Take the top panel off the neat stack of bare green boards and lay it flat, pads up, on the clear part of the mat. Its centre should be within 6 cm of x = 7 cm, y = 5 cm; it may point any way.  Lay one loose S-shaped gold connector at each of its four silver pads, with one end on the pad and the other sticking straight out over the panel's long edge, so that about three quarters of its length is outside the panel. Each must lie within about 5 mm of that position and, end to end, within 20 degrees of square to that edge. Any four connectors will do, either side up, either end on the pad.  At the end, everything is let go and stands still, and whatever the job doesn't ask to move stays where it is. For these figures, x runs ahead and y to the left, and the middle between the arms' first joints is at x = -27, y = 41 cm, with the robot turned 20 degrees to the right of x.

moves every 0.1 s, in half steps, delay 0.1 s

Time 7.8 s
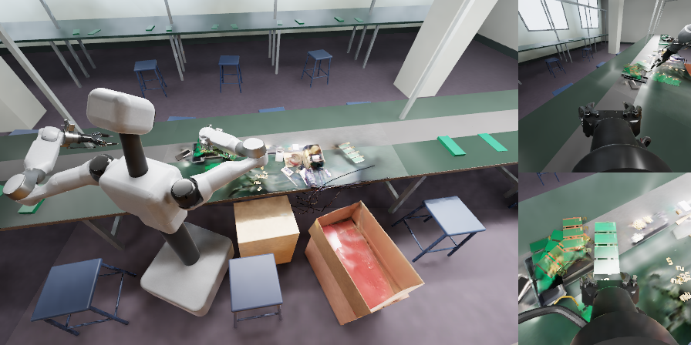C550 R441767510515592536592500461079e497676426 L273732515563556554565500424088e247696387

R527502492504488489490e504460487
R537502489506488487490e505450481
R546504483506486487490e506442473
R552506472504482487490e505434467
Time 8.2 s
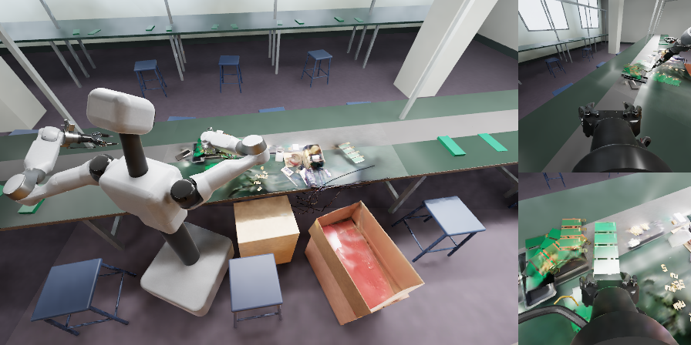C550 R448767509519589542595495469079e498668423 L273732515563556554565500424088e247696387

R559506463504482487490e504430459
R561508450500482488490e503430455
R562510438499484490490e501430449
R560510428497484492490e498432444
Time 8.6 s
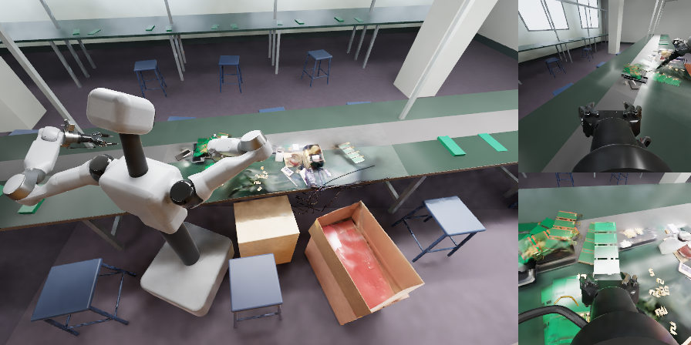C550 R459769501520586546597487481079e498654414 L273732515563556554565500424088e247696387

R556514415493486497490e497436440
R547514408492488499490e497442436
R536512404490490503490e494448434
R524512399491492507490e494454434
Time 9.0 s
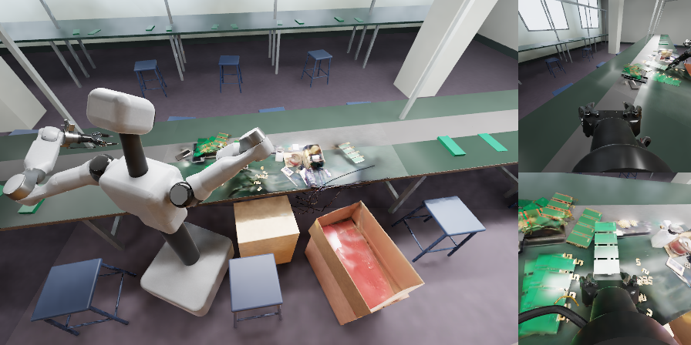C550 R470772484517588545599485492079e498641402 L273732515563556554565500424088e247696387

R514512401491494509490e494462434
R500512405492494511490e493468440
R494508416494496511490e494474446
R487506427494498513490e495480452
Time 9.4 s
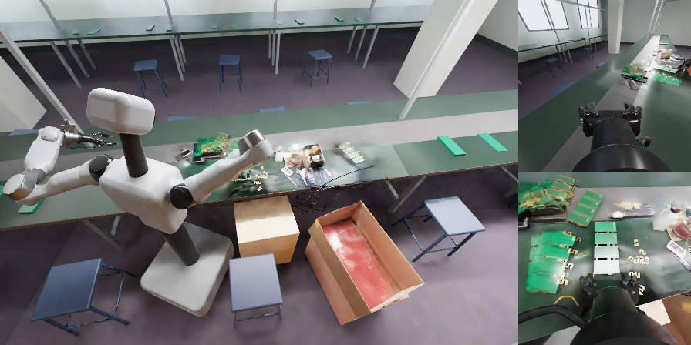C550 R472774464508591540600492498079e497634389 L273732515563556554565500424088e247696387

R483504442496498511490e496486460
R486502460497498508490e496492472
R488502475497500507490e498494484
R499500490e499498494
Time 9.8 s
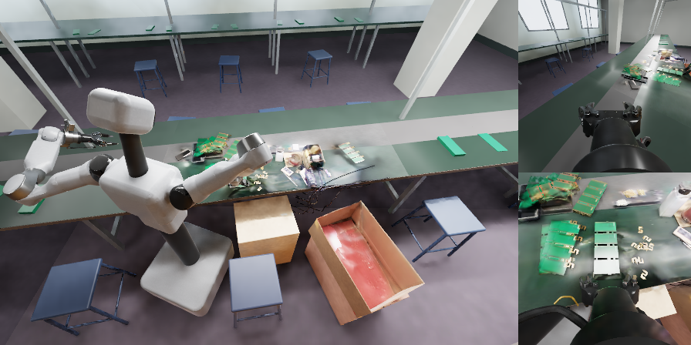C550 R469775454501593537600500499079e496631382 L273732515563556554565500424088e247696387

hold
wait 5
R500504500
R500508500
R500510502
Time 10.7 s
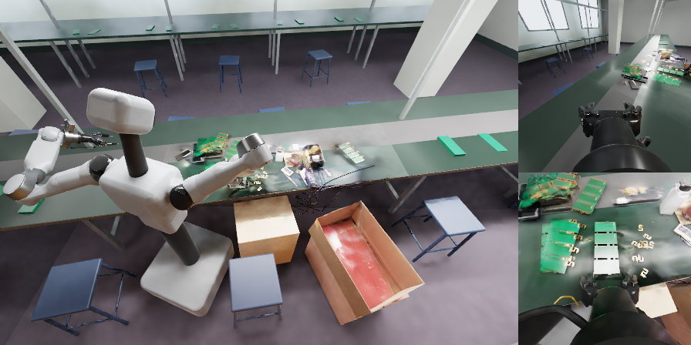C550 R468776453500593537600500499079e496631382 L273732515563556554565500424088e247696387

R503506504
R503506504
R503506504
R503506504
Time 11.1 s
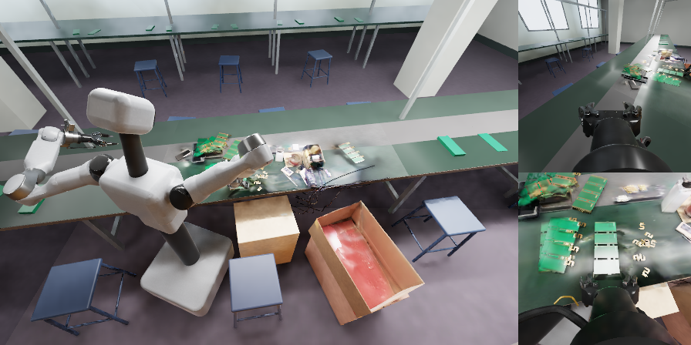C550 R468777452500593536600501499079e497632383 L273732515563556554565500424088e247696387

R503502504
R503500504
R503500504
R503500504
R503500504
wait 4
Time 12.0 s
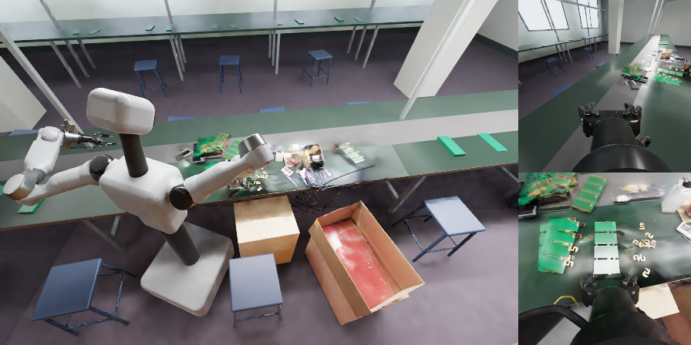C550 R468778453500593537600500499079e497633383 L273732515563556554565500424088e247696387

R500500500502500500514
R500500500502500500510
R499500496498500500508
hold
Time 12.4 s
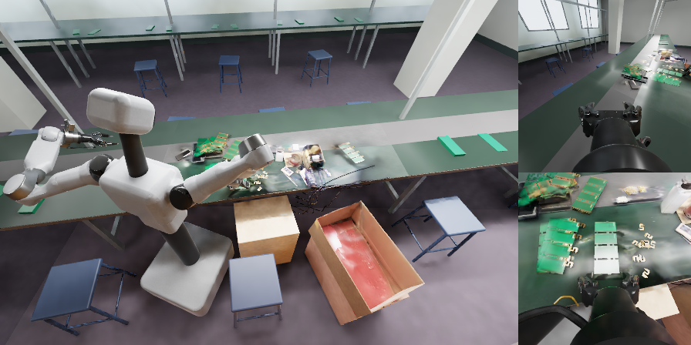C550 R469778453500593537600500499086e497633383 L273732515563556554565500424088e247696387

R500482502
R500468502
R500478498
R500494498
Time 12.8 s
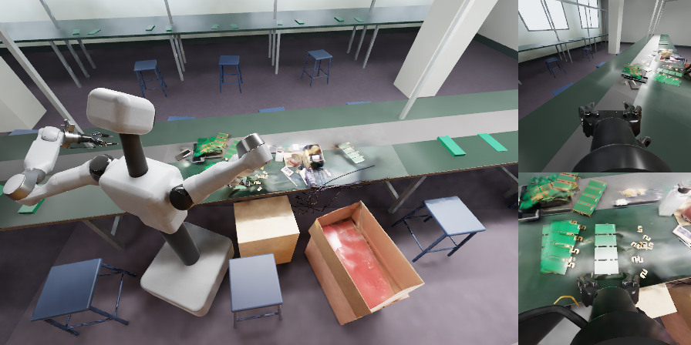C550 R469774453500593537600500499087e496631381 L273732515563556554565500424088e247696387

R499500496
hold
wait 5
R507488505494484499460
R514476512488470500460
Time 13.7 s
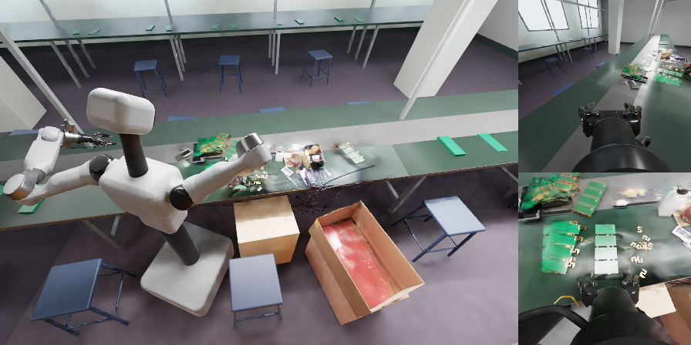C550 R468773453499593535600501502082e494629381 L273732515563556554565500424088e247696387

R530466524489466496460
R530466526489466496467
R528468524489466494479
R530466526489466494490e458464543
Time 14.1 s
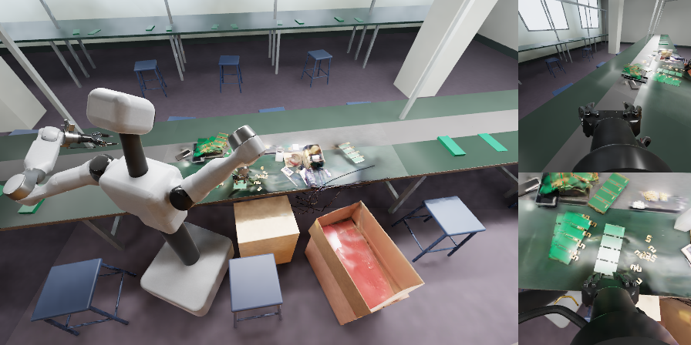C550 R471768455492597524596501527031e488623383 L273732515563556554565500424088e247696387

R526468524489466494500e449460552
R530470524489466492500
R516482516495482495500
R510494511
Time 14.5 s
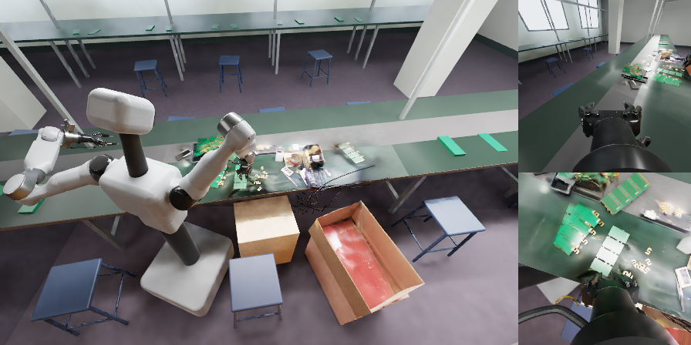C550 R476762458491599514587501549026e481617391 L273732515563556554565500424088e247696387

Re495496505
Re495498507
hold
hold
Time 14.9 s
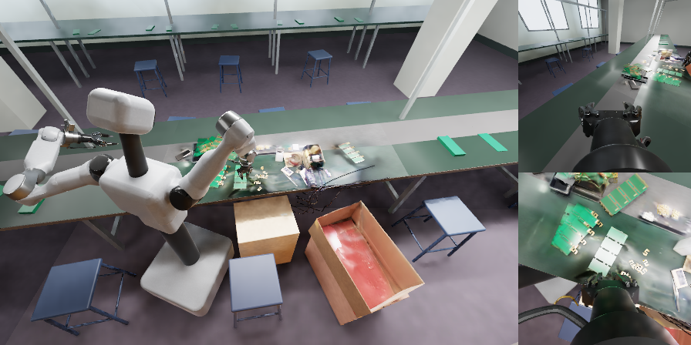C550 R476761459492599514587500550026e480616392 L273732515563556554565500424088e247696387

R508502511500498500500e500502512
R531508532500492498500e501510534
R563514559499486494500e501520563
R587522580499480492500e502532583
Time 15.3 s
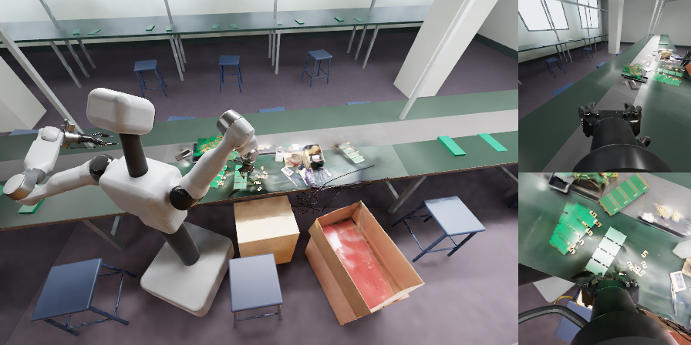C550 R480763462492599513585500553026e480618397 L273732515563556554565500424088e247696387

R598530587497474490500e502546597
R601536582492472489500e500556599
R592538573490470489500e500564593
R578534561488472490500e500562579
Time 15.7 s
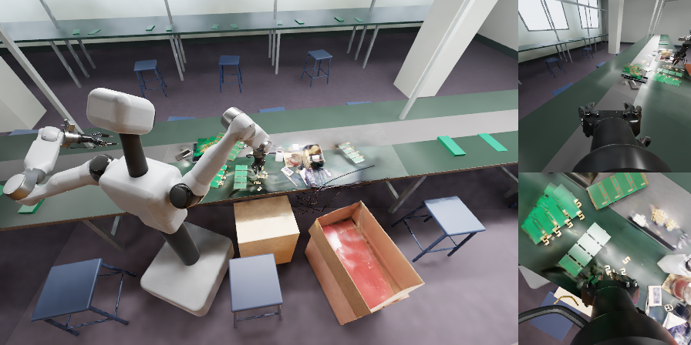C550 R498770477495600507572499569026e480627415 L273732515563556554565500424088e247696387

R559528544491478491500e497552561
R537516531495486495500e495534537
R516506514497494496500e498514516
R503500508
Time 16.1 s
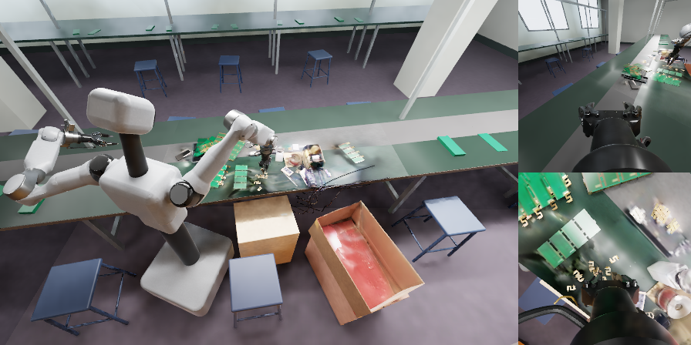C550 R508775484500600500562500578026e480636426 L273732515563556554565500424088e247696387

R497500505
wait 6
R500504500
R502506502
R502508502
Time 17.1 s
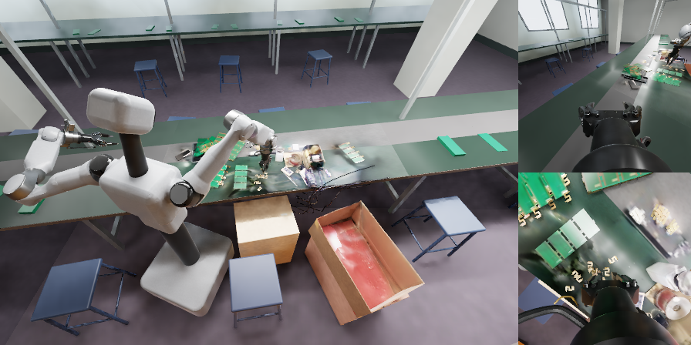C550 R508775485500600500562500579026e480637426 L273732515563556554565500424088e247696387

R500508502
R500510500
R500510500
R500506500
